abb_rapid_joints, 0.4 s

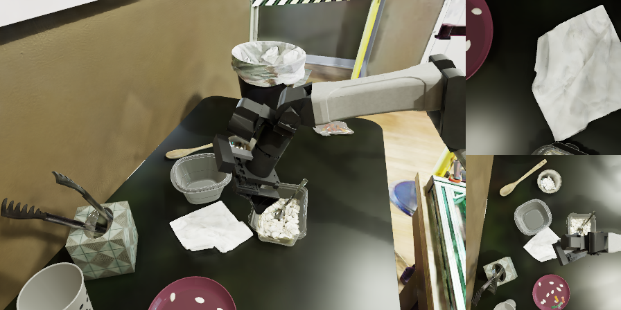R joints 10 133 116 -52 -9 -22, 495 92 149, 33 21 -92, 55 -84 1, 55. Camera 362 541 641, 31 -73 -61, -92 -39 0
MoveAbsJ [9.5,133.2,116.1,-51.5,-8.7,-22.2], vmax, fine, tool0;
g_MoveTo 54.6;

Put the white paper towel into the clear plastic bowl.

MoveAbsJ [10.1,133.9,115.6,-51.5,-8.6,-22.5], vmax, fine, tool0;
g_MoveTo 55.7;
